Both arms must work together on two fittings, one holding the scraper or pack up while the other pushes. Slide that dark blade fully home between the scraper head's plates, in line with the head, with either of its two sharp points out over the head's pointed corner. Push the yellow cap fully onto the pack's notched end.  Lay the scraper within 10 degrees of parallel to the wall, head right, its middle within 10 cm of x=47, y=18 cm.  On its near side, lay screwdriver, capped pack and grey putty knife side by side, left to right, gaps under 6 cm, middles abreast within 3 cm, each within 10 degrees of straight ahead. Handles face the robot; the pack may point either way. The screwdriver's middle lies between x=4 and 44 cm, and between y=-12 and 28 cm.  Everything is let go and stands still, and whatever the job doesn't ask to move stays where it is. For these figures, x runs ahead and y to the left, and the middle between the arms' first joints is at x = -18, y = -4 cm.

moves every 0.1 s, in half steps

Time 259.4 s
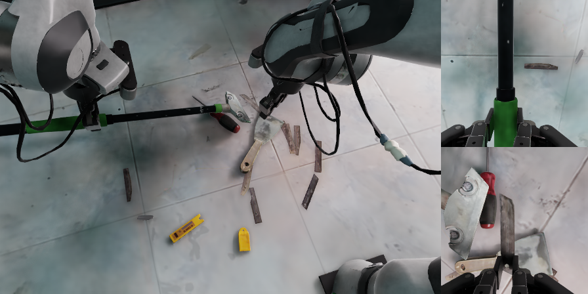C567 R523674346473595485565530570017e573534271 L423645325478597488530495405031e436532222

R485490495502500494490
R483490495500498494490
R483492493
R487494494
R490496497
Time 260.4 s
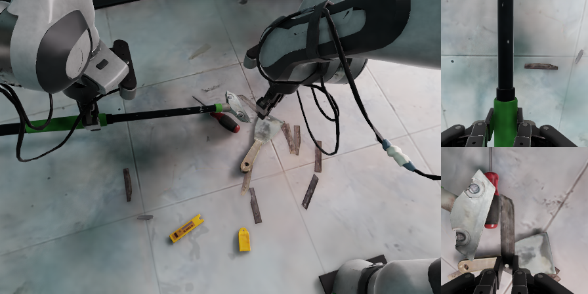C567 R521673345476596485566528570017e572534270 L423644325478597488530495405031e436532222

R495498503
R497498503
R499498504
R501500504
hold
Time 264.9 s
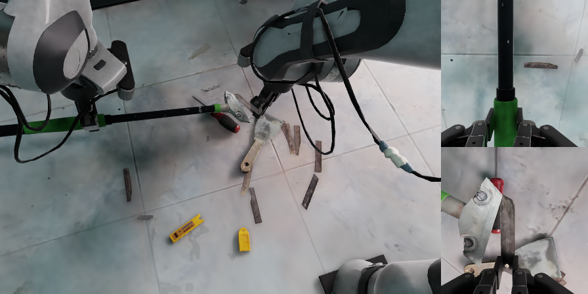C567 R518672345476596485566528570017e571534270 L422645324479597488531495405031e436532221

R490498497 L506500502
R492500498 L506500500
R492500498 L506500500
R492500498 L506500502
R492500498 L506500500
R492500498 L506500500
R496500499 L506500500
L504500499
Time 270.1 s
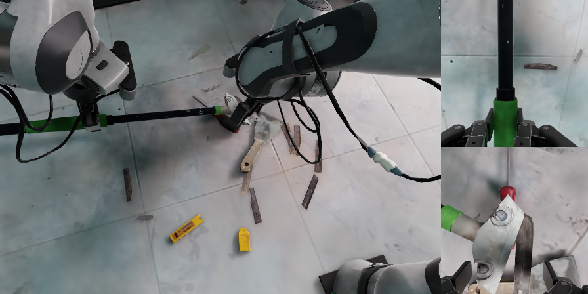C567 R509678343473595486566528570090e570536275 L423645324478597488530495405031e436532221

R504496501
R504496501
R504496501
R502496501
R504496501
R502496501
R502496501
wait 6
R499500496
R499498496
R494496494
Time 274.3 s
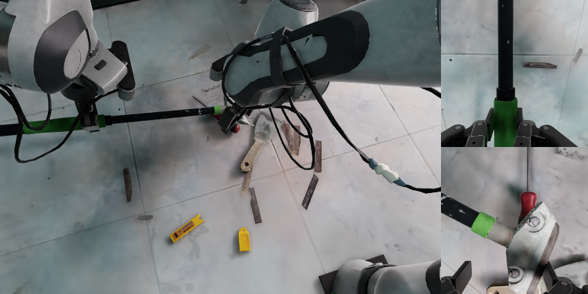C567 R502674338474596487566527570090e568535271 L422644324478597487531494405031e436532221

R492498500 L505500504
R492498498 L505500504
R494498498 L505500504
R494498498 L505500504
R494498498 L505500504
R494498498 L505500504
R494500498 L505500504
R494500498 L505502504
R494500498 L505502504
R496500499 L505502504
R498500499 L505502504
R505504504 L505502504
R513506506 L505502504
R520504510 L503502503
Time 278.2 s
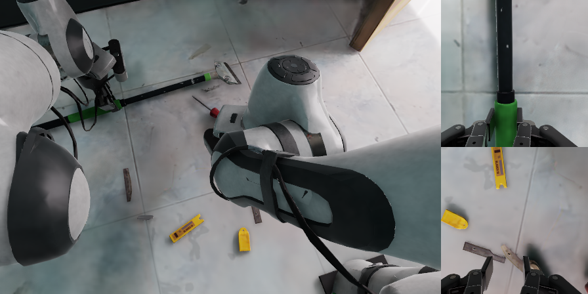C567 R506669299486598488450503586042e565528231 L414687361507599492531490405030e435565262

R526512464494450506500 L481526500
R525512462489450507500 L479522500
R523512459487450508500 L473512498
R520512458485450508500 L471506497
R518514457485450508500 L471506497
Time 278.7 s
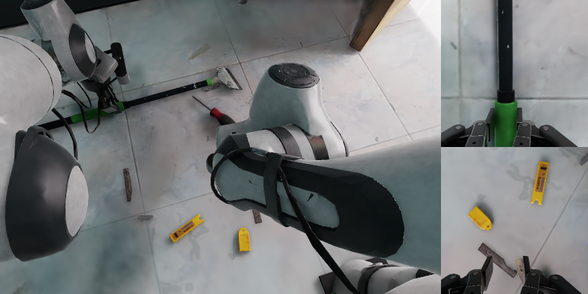C567 R507670289487596476424506565042e566527231 L414690361509599493530490405030e434566263

R518516457485450508500 L473506498
R514518456484450510500 L476506497
R514520456482450509500 L482506497
R511522457481452509500 L490504497
R509524457481452509500 L497504497
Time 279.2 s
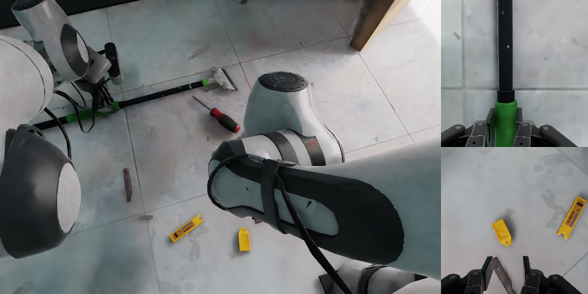C567 R507670278491593464407505537042e566527232 L411690361510599493530491405030e432567263

R509524459480450510500 L501504496
R506524462480450510500 L501504496
R506522462481448509500 L501504496
R505522464481450509500 L501504496
R508520482484462503500 L501504496
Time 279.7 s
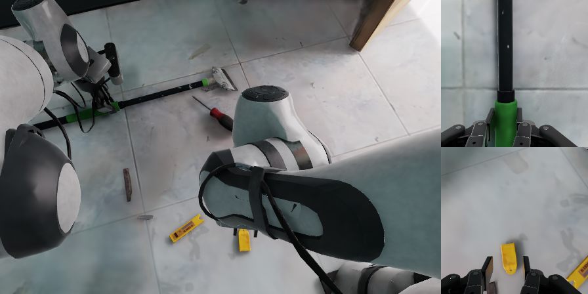C567 R507672267497588453400501507042e565527236 L411690361510599493530491405030e432567263

R508530494489472501500 L501504496
R510536503492478500500 L501504496
R511542506492480500500 L501504496
R510542509494484500500 L501504496
R508542515496488499500 L501504496
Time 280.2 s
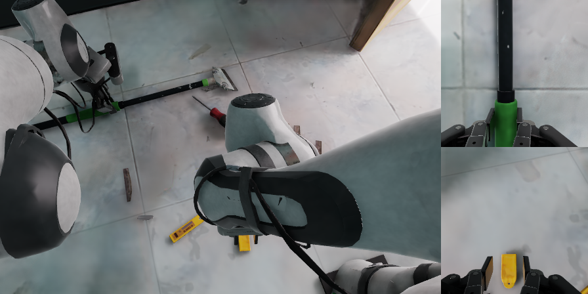C567 R507675264501586449400499496042e563528242 L411690361510599493530491405030e432567263

R507540519498492499500 L501504496
R507540519501494498500 L501504496
R506538521 L501504496
R508538521501494498500 L501504496
R509532519 L501504496
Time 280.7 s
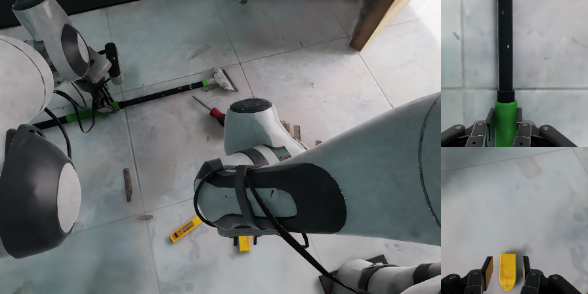C567 R507679264502586448400499495042e562529246 L411690361509599493529491405030e432567263

R509526519 L501504496
R508522521 L501504496
R508520521 L501504496
R508518521 L501504496
R508520521 L501504496
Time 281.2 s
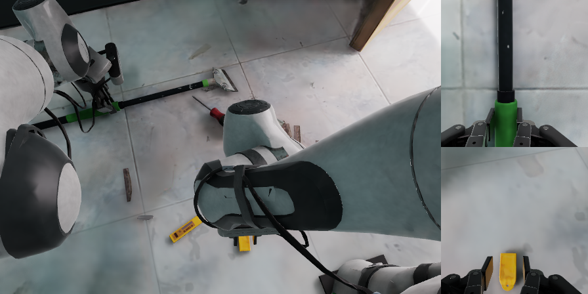C567 R507680264503586449400499494042e561529248 L411690361509599493529491405030e432567263

R507518519 L501504496
R506514514 L501504496
R503508509 L501504496
R503502505 L501504496
L501504496
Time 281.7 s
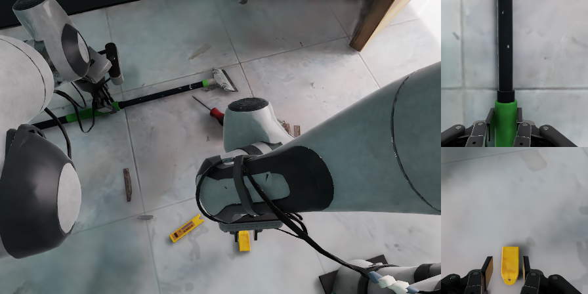C567 R508683266503585448400500493042e560530253 L411690361509599493529491405030e432567263

R501496498 L501504496
R501494498 L501504496
R503494499 L501504496
R503496499 L501504496
R504496499 L501504496
R504496501 L501504496
R504496501 L501504496
R504496501 L501504496
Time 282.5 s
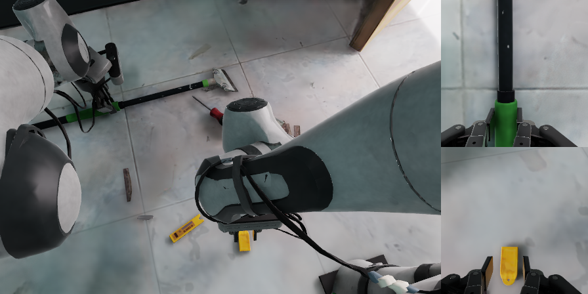C567 R508683266503585448400500493042e560530253 L411690361509599493529491405030e432567263

R504496499 L501504496
R504496499 L501504496
R505498497 L501504496
R506500495 L501504496
R506500494 L501504496
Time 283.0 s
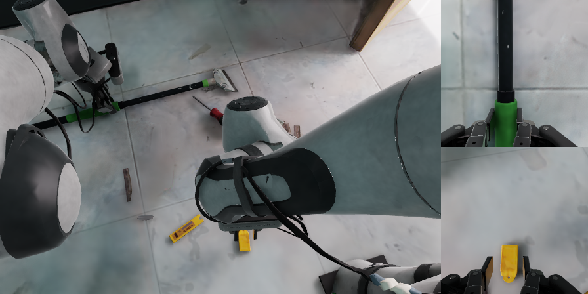C567 R508682267503586449400500493042e560530252 L411690361509599493529491405030e432567263

R504500495 L501504496
R501500496 L501504496
L501504496
L501504496
L501504496
R498504499 L501504496
R498506499 L501504496
R498518499 L501504496
R498528499 L501504496
R496536501 L501504496
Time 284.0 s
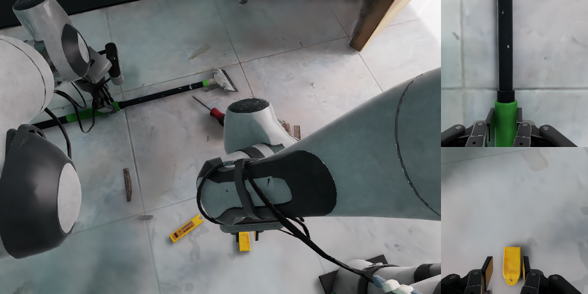C567 R509683266504586449400500493042e560530252 L411690361509599493529491405030e432567263

R494542500 L501504496
R492540500 L501504496
R489540496 L501504496
R488540498 L501504496
R488534498 L501504496
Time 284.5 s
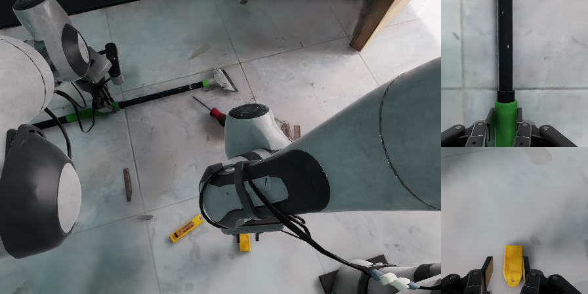C567 R509686266504586449400501493042e559531256 L411690361509599493529491405030e432567263

R487532500 L501504496
R489530501 L501504496
R489528503 L501504496
R489526503 L501504496
R489526503 L501504496
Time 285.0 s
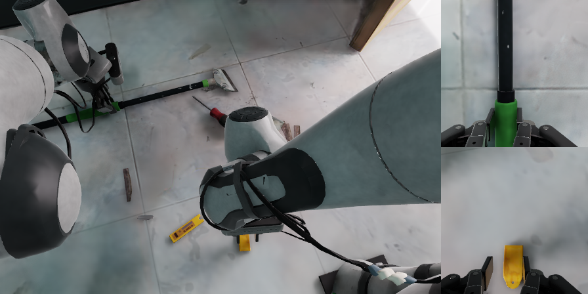C567 R509688266504586449400501493042e559532258 L411690361509599493529491405030e432567263

R489524503e499516550 L501504496
R489522503e500516548 L501504496
R487520502 L501504496
R487520502 L501504496
R486518504 L501504496
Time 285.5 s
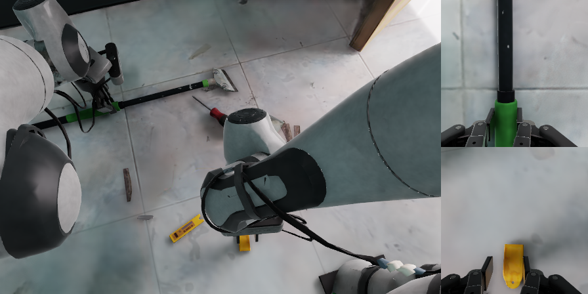C567 R510689266505587450400501492042e559532260 L411690361509599493529491405030e432567263

R487516500 L501504496
R488512498 L501504496
R490506499 L501504496
R494502500 L501504496
L501504496
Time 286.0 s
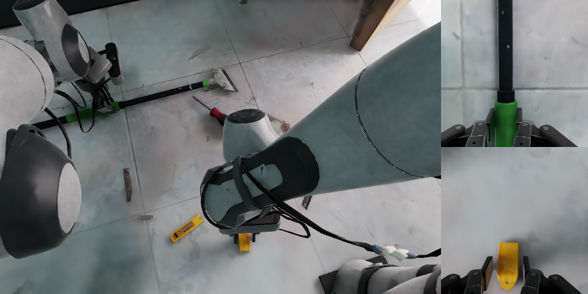C567 R508692266503585448400500493042e558534265 L411690361509599493529491405030e432567263

L501504496
R504496501 L501504496
R504496499 L501504496
R504496501 L501504496
R504496501 L501504496
R504496501 L501504496
R504496501 L501504496
R504496501 L501504496
R504496501 L501504496
R504496501 L501506496
R504496499502500501491 L501508496
R504498499500500500491 L501510496
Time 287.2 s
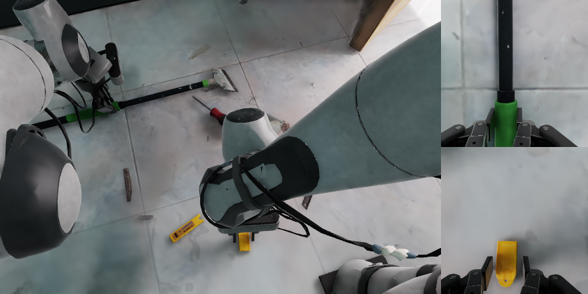C567 R507691267503586449400499493038e558534265 L411690361509599493529491405030e432567263

R505498497500500500486 L501510496498498499518
R506500495500500500494 L501510496498498499517
R506500495500500500488 L501510496498498499524
R504500495500500500492e508500507 L501508498498498499519
R501500496500500500472e510502509 L500490506502498501507
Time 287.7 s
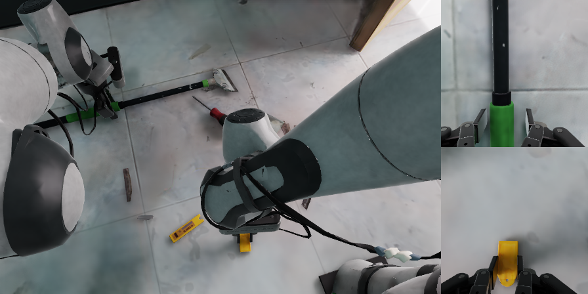C567 R508691266504586449400500493027e559533264 L411692360509599491529489405054e433568264

R500502500500500500473 L498486506
R501502504500500500473 L498460506
R498504506 L498434506
R495482503 L502406501
R494458500 L505382491502496501500
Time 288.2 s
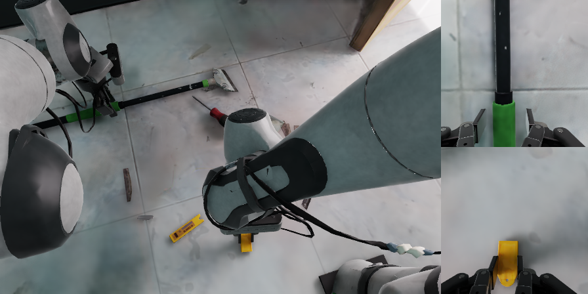C567 R509690266504586448400500493027e560533263 L412688361509599492528490405054e433566263

R496438507499506502490 L518386464503492499500
R497424518499512502490 L530400438503490497500
R495436522501510503490 L527430433503492497500
R497450530499514504490 L535454415503492497500
R493464536496520507490 L537468409505490497500
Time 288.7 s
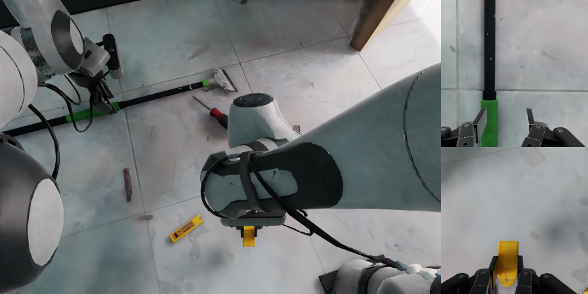C567 R510682269503586449400503499027e561530252 L417677355510599493531490406054e435556255

R494472540493526508490 L542474400508488496500
R492480533493522508490 L532474418507490498500
R490480537491524510490 L535470415508490496495
R487478542491526510490 L538468411508488494495
R485476548491532510490 L545470405510488495500
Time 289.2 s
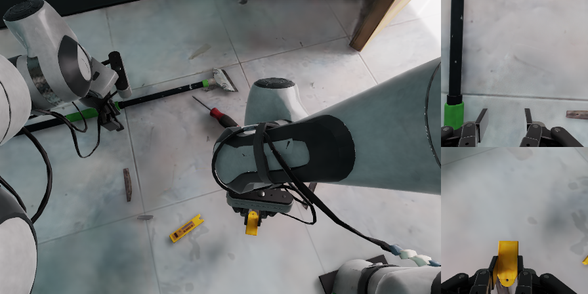C567 R512680276494585448401502514027e563529252 L423678342511599495535491407049e437547247

R483478541493526510490 L538470420508490494500
R482478543491528508490 L543470417508490494500
R484478545491530508490 L544470413511488493500
R482478549491534508490 L548472406511486493500e482440404
R481480540491528510490 L542472421511488493500
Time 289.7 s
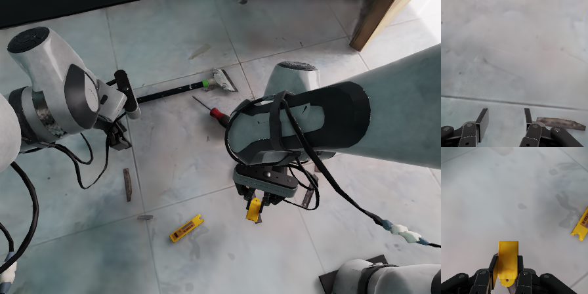C567 R514678284485584449405501531027e565529253 L430678329512599497539493408049e437540237

R482480543491528510490 L545470418509488492500
R481480546491530510490 L545468416511488493500
R483480553491534510490 L552470409511488493500
R480482544491528510490 L543470423511490493500
R481484546491530510490 L546470420511490493495
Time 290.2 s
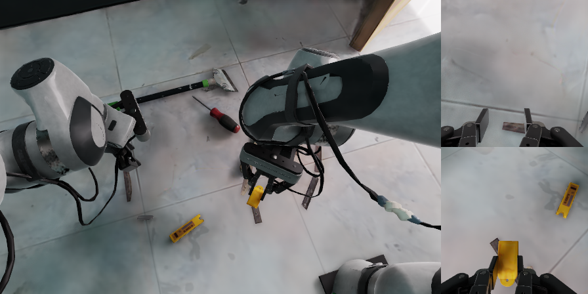C567 R515676291475584451411501546027e567529255 L437678316514599500543494410049e436534227

R481484548489532509490 L549470417511490493495
R481484555488534511490 L554472408511488493495
R479486546490528512490 L547474425509490492500
R481486548489528513490 L547472423511490491500
R480488550489532513490 L548472421511488491500
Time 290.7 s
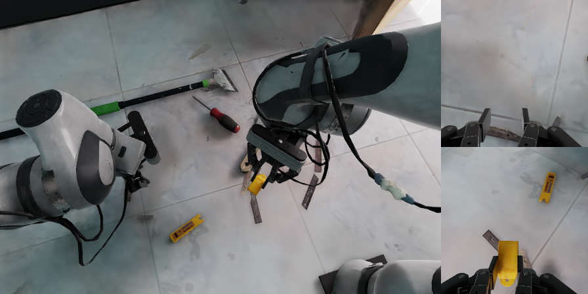C567 R516674299466582454420500560027e568529256 L444678303515599503547496412044e434531218

R480486557489534513490 L553474412511486491500
R481488548489528513490 L544474426511488491500
R480488550489528513490 L547472423511488491500
R481490555489532515490 L549472419511488491500
R481488561490534518490 L554474410511486491500
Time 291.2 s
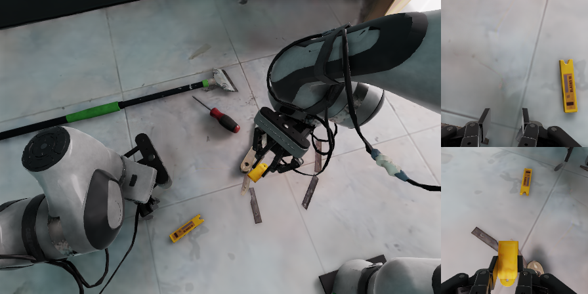C567 R517673306457580459431500573027e570529257 L451678290516598506551497414044e433528209

R481490553491528516490 L544474426511490491500
R484490556491528516490 L543474423511490491495
R484490558491530516490 L544474421511488491495
R484488564491534516490 L549476413511486491495
R483490553493528515490 L539476428511488491500
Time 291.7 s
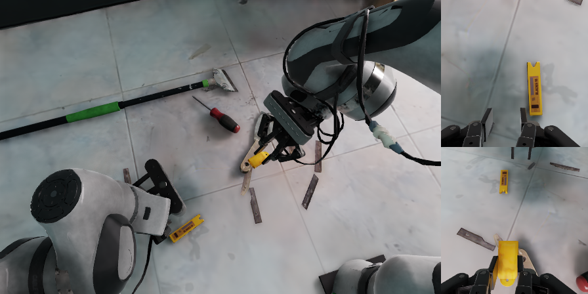C567 R518671314447577466444499583027e572530259 L459678277518598509555498416039e431527199

R488490565493534517490 L534492433511490491500
R488490572493538517490 L528504444511490493500
R489492568493534515490 L519508454510494495500
R493494569493534515490 L503514471509498499500
R490496566494532513490 L486516491508498502500
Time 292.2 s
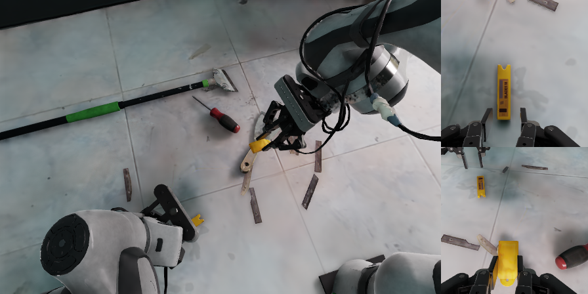C567 R519669322437574475461499592027e573530261 L466680268522597513558497419039e434527195

R491498562494530513490 L480516502506498502500
R490498558494526511490 L486516504
R490498551494522511490 L491512508
R489500543497516510490 L494506511
R489502541497516510490 L494500513
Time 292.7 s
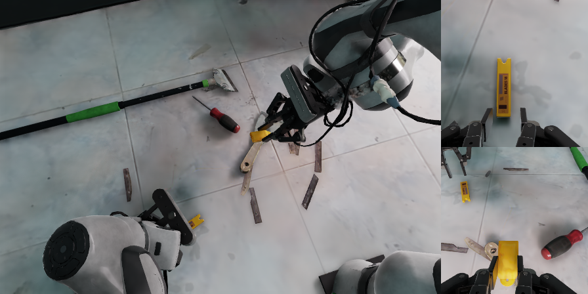C567 R519668328433572481472500596027e575531262 L465683267521597513558498419039e436527199

R489502541497516510490 L494496511
R491502543497518510490 L493494510
R493500544497518510490 L493492508506498500500
R492502539497516510490 L493492508506498500500
R491502535498512508490 L496492507
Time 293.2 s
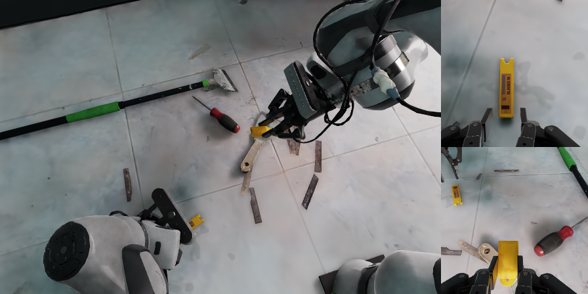C567 R520667331431571484478500598027e575531263 L464684268521597514559499419039e437527201

R488504530498508508490 L497494503
R487504527500508508490 L499494502
R488504526500506508490 L499496502
R488504526500506508490 L500496500
R491506522500504506490 L502496501
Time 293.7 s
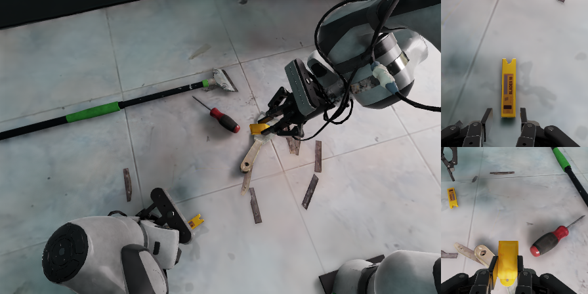C567 R519667333429569486481500598027e575531264 L464683268520597515559500419039e437527201

R493506517 L502496501
R495504509 L502496501
R496502501 L500496500
R497498497
R499496496
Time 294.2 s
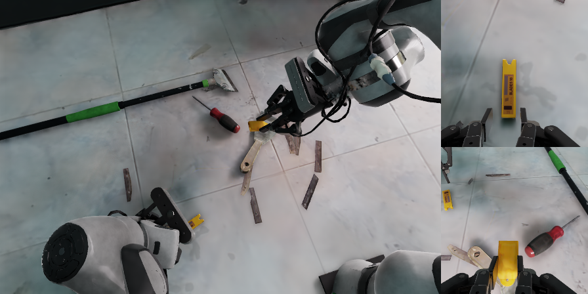C567 R518668335427568486482500598027e577532267 L464683268521597515559500419039e437527200

R499496496
R501496496
R503496497 L499500496
R503494497 L499500496
R503494497 L497502495
R503494497 L497502495
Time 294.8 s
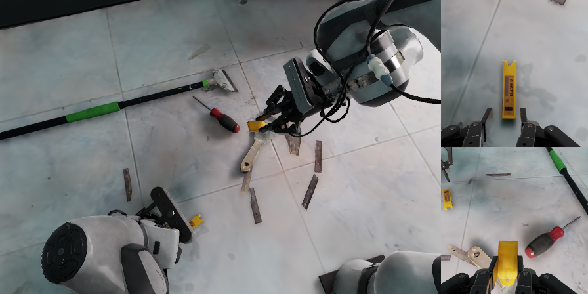C567 R518668335428568486481500598027e576532267 L464683269521597516559500419039e436527200

R503496497 L497502495
R502496494 L499502496
R502498492
R502500492
R500502492
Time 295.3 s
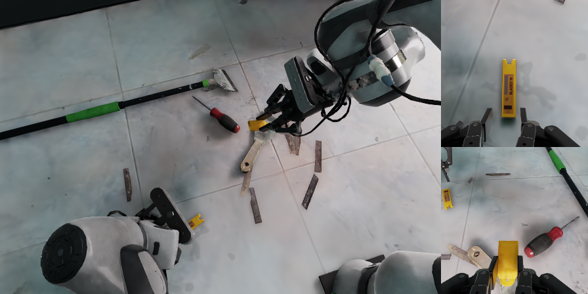C567 R518668335428568487481499598027e576532266 L464683268521597515559500419039e436527200

R500502494
hold
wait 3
L501502498
L500506500
L500516500
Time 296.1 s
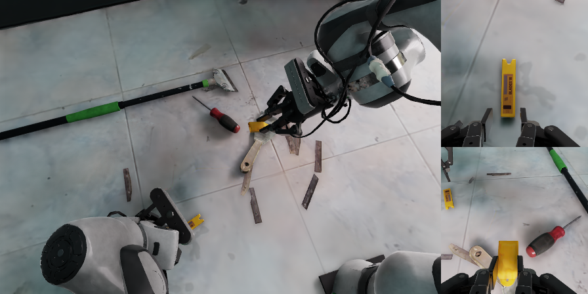C567 R519668334428568487481500598027e576532266 L464683268521597515559500419039e437527200

L500526500
L501534504
L500538513
L499540516498500506500
L496540520498500508500
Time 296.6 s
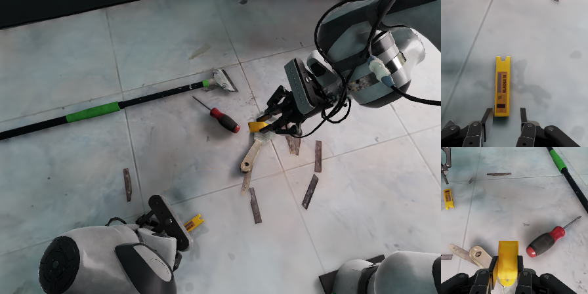C567 R518668334428568487481500598027e576532266 L465685266524596516559499419039e439528203

L496540520498500508500
L495536517498500508500
L495534515498500508500
L493532515498500508500
L493530515498500506500
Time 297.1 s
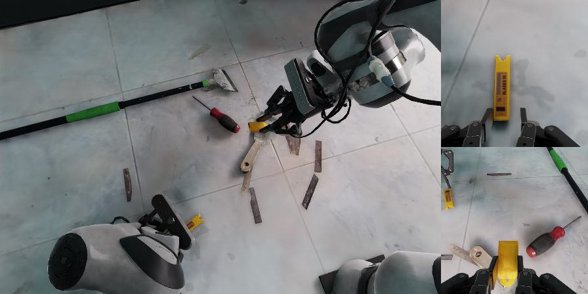C567 R518668334428568487481500598027e576532266 L465688266523596515559499419039e442529208

L491528514498500506500
L494526513498500506500
L494524513498500506500
L494522511498500506500
L494520511498500506500
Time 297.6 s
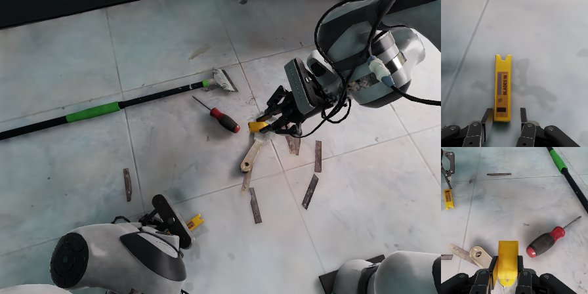C567 R518668334428568487481500598027e576532266 L465689267523596516559499419039e443529210

L494520511498500506500
L493520510498500506500
L492518506
L493512502
L496506501
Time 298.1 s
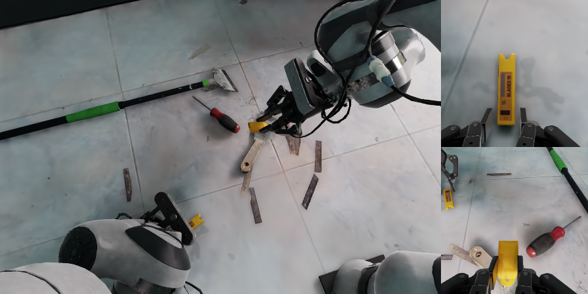C567 R518668334428568487481500598027e576532266 L464692268521597515559500419039e445531214

hold
L499498496
L500498494
L500498494
L500498494
L500498494
L500498494
L500498494
L500498494
L500498494
L500498494
L500498494500500500490
L500498494500500500490
L499498496500500500484
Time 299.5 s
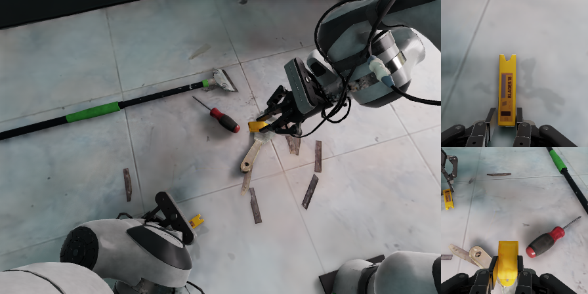C567 R518668334428568487481499598027e576532266 L464692268521597515559500419030e446531214

L497494495500500500492
L499494497500500500485
L500500500500500500490
L500500500500500500491
L500500500500500500491
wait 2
L500498500
L500486500
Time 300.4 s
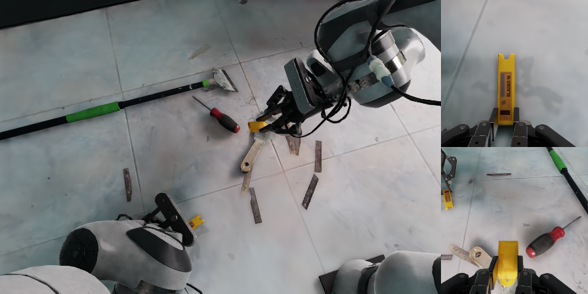C567 R518668334428568487481500598027e576532266 L464692268521597515559500419023e445530213

L500472500
L501448504
L501424509
L502414532505504497490
L498414552506508495490e433480401
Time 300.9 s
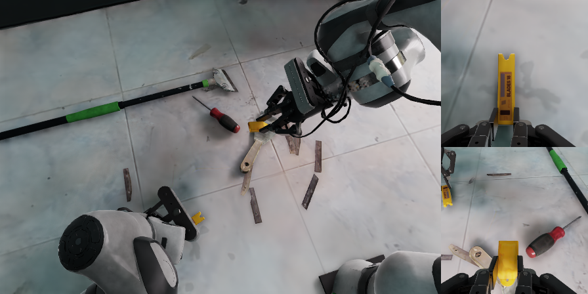C567 R518668334428568487481500598027e576532266 L465686270519597513557500418023e440528206

R498500499 L494426573504512493490
R494500498 L488440591504514495490
R494502498 L491460575503512497490
R487502496 L499470584501512498490
R480504491 L502474593500516500490
